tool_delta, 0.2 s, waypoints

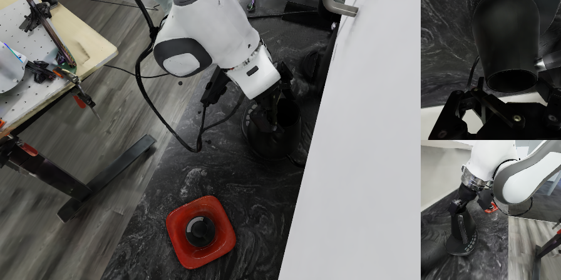R 168 530 327, 57 81 -14, 40 -13 91, 85. Camera 714, -1 90 45, 100 1 0

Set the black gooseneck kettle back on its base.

R499500501500501500460
